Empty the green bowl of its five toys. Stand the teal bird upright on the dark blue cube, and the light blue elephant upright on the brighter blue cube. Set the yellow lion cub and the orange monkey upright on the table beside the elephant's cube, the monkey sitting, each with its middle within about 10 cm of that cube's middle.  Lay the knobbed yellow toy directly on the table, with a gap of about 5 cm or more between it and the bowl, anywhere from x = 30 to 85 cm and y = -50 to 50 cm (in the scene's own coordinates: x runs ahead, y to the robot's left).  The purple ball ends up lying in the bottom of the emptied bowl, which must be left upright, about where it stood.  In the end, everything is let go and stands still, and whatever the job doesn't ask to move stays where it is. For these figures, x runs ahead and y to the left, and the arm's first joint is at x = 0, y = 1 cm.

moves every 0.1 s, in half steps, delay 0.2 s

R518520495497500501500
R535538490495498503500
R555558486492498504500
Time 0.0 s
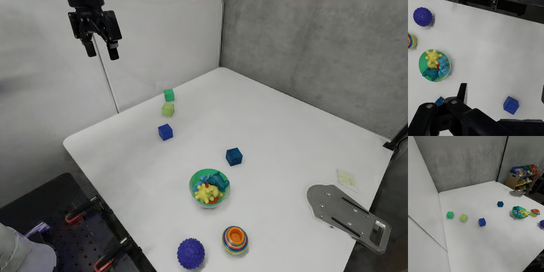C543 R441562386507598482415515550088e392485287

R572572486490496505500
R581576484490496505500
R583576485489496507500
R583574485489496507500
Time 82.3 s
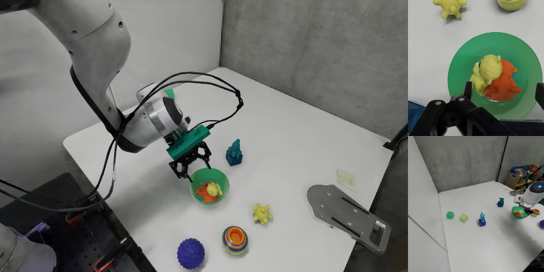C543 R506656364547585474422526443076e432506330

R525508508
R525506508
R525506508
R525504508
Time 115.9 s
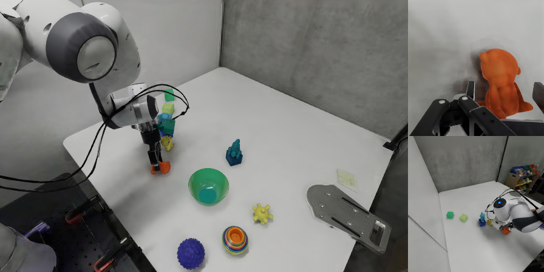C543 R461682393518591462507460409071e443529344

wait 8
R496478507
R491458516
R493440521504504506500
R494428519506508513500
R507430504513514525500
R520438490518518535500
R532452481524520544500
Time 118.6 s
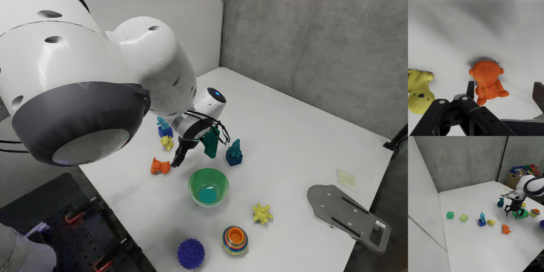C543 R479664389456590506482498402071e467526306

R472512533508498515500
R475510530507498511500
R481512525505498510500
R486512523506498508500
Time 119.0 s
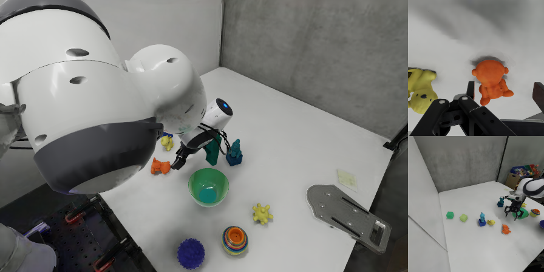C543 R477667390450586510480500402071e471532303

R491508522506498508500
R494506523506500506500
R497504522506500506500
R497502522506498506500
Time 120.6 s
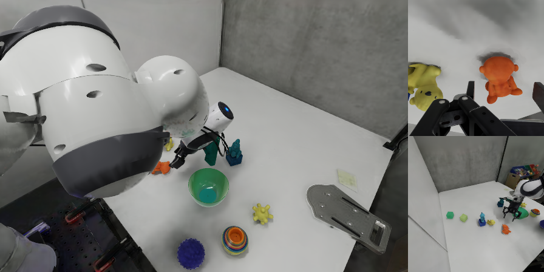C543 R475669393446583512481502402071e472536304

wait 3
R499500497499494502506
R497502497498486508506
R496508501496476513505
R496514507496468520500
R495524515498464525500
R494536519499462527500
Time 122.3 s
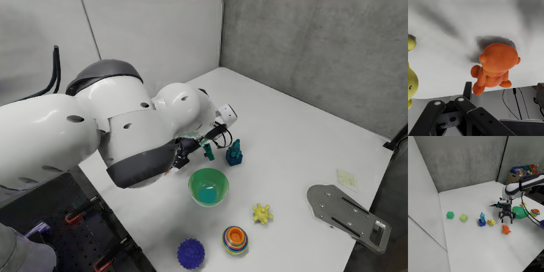C543 R466674394425563482523499403077e472559322

R494536487
R493534489
R491536489
R489538488
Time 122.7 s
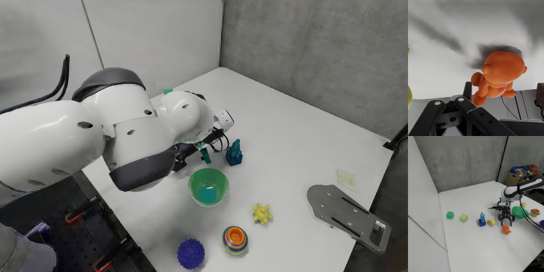C543 R463678394423561481524499403077e472563322

R487540489
R487540489
R490536491
R494532492
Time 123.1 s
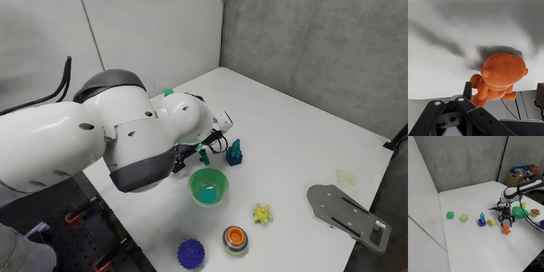C543 R462679393423561480524499403077e472563322

R498528493
R500526494
R500526494
R500522494
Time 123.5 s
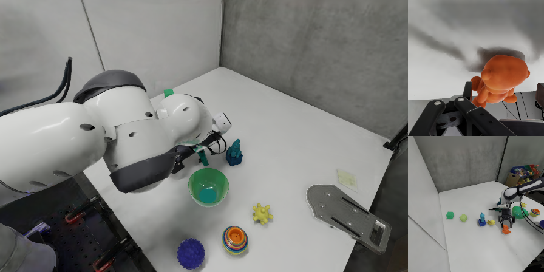C543 R461680393423561480525499403077e472564322

R497516495
R499506497
hold
R501494504
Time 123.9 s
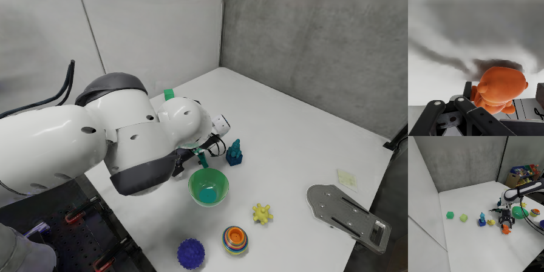C543 R461684392424562480525499403077e473565322

R500494506
R499496504
hold
hold
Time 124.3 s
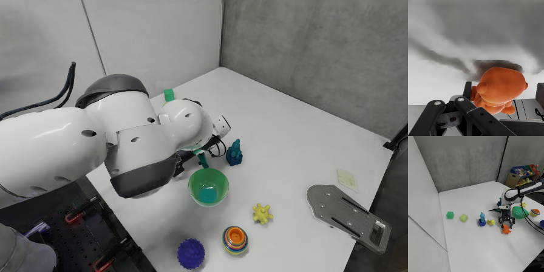C543 R461684392424562481524500403077e473565321

hold
hold
R500500500498500499460
R500500500498500499460
R500500500498500499460
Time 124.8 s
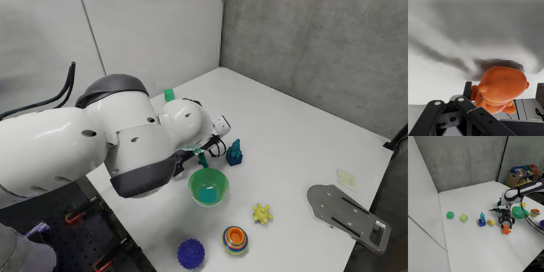C543 R461683392424562481524500403076e473565321

R500500500500500500460
R500500500500500500460
R501500498500500500460
R500500500500500500460
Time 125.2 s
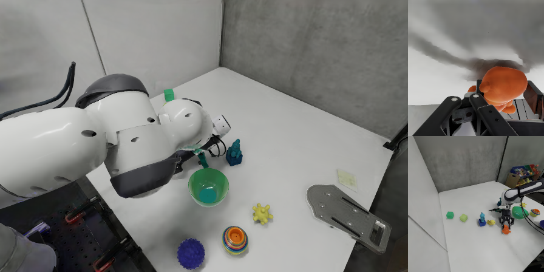C543 R461683392424562481524500403052e473565321

R500500500500500500460
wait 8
R500476500
R500454500
R499450502500498487490
R498450499502498475490
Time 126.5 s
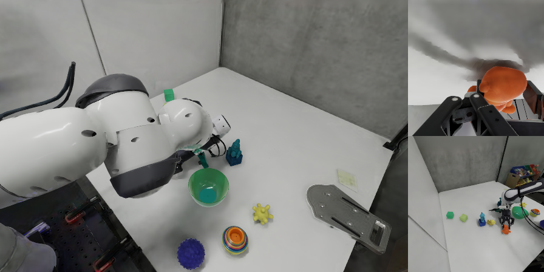C543 R461683392424562481524500403052e473564321

R497456501502496461490
R496462499503494453490
R492462498503492446490
R490462497502492444490
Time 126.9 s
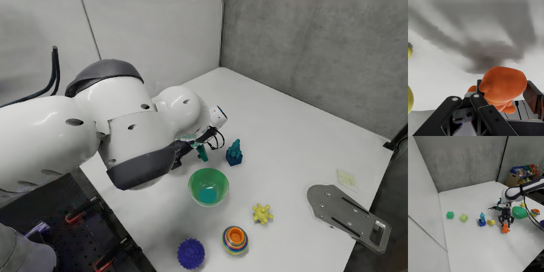C543 R461679395431570482524499403052e473556320

R490460499502494442490
R491460503503494440490
R493460508503494440490
R497460510504494438490
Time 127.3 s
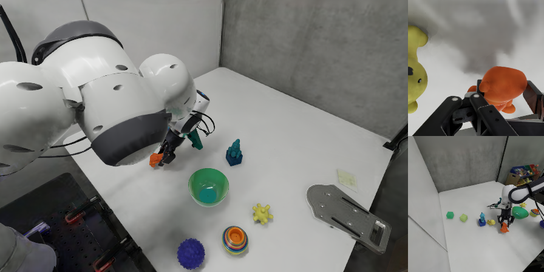C543 R460676398452586482526494403052e469542321

R499460516504494438490
R499460521505494439490
R498458527507496439490
R496458532507496439490
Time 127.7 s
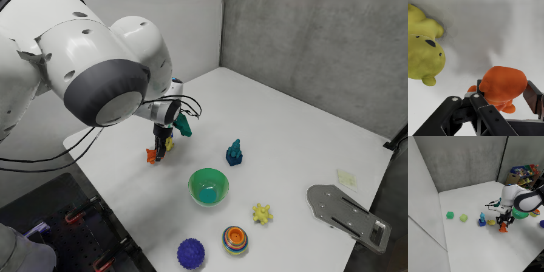C543 R457673402478596483526489404052e460530326

R494456538509496440490
R492456544509496442490
R489458551511496442490
R489460558512496443490
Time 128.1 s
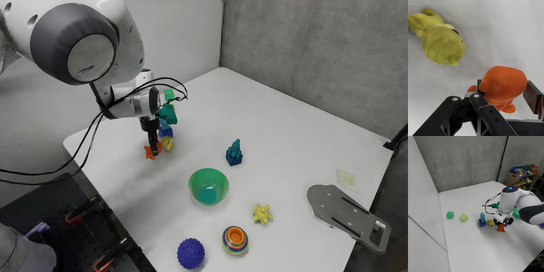C543 R455670406507599485525484405052e447521334

R486464561512496443490
R486466563512496443490
R488468570511498442490
R486470580511498441490
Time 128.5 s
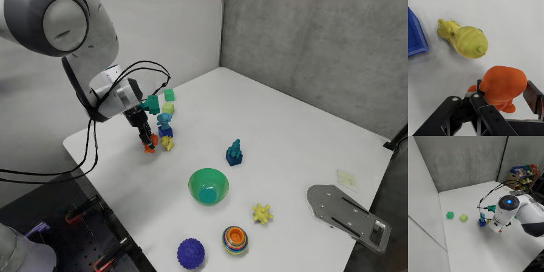C543 R452667413530595489523482404052e435518341

R486476588513498441490
R481488595513496441490
R478506600514496444490
R478516600514496446490
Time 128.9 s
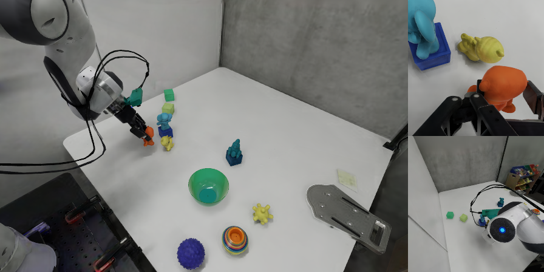C543 R448663422558581495520480404052e421520350

R486518582511498459490
R488526574509500465490
R495526568508500469490
R498524565509500471490
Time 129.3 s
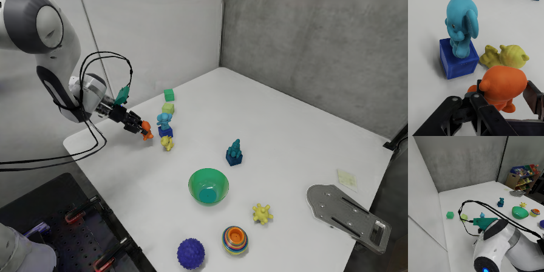C543 R443664432576565500518479404052e410529358

R496522558509498473490
R496516545506500481490
R497516535507500485490
R499516527506500489490
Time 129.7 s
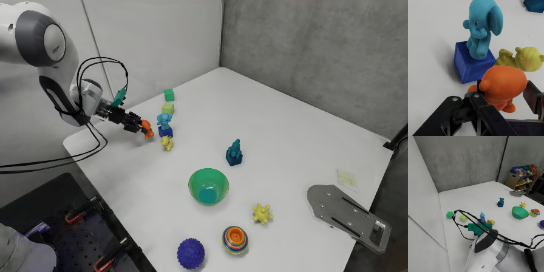C543 R442667439583555502516480403052e405538363

R503516524505500491490
R501518521504500493490
R500518519504500493490
R500516519504500493490
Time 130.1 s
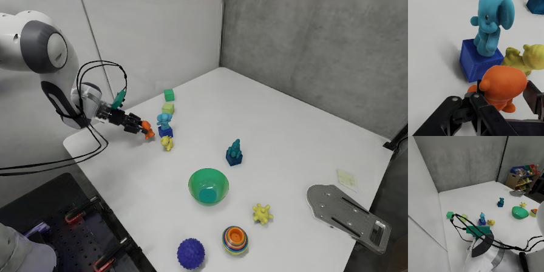C543 R441670441585553503516480403052e403542365

R498512518504500493490
R499506516504500493490
R499500516504500493490
R499498515504502493490
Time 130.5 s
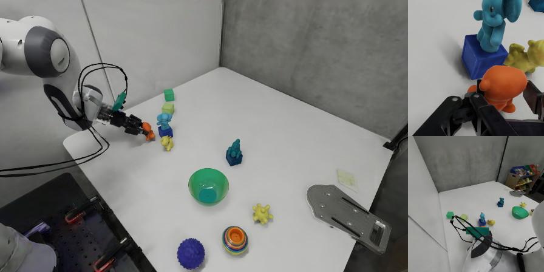C543 R441673441585552503516480403052e403545366

R500496513504502493490
R500496513504500495490
R499498510
R500500506
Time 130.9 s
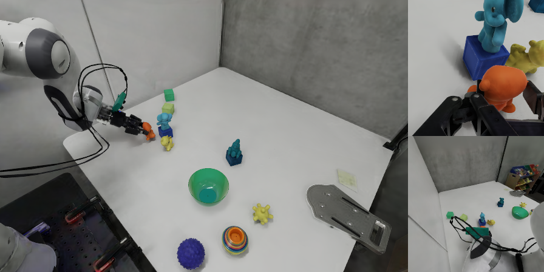C543 R441673442586551503516480403052e402546366

hold
hold
hold
hold
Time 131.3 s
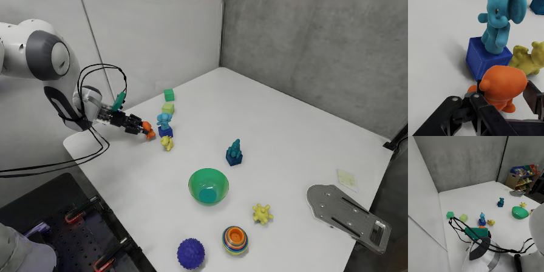C543 R441673443587550504516481403052e402547366

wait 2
R500508500
R500514500
R501520503
R501522503501500503490
R501524504
R501524504
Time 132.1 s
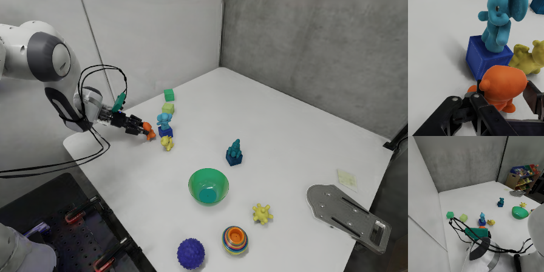C543 R441674443587550504516481403052e402548366

R501524504
R501520504
R499514504
R498510506
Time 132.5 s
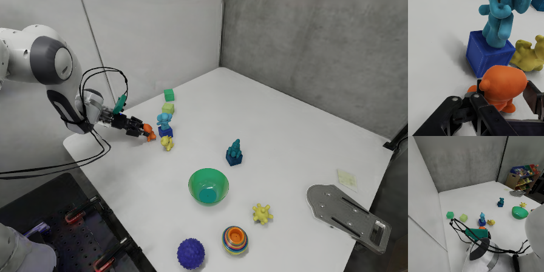C543 R442676443587549504515481403052e402550367

R498508506
R498506506
R499506504
R497506503
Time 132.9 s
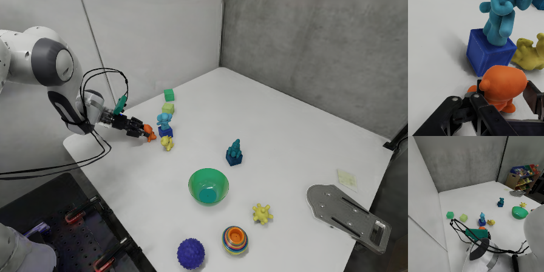C543 R442677443587549504515481403052e402551367

R497506501
R499504502
hold
hold
hold
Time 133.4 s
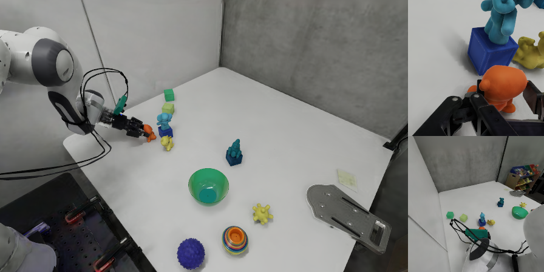C543 R442678444586550504515482403051e402552367

R500502500499500502536
R500502500499500502536
R500502500499500502536
R501500498500500500529
R501498498498502499520
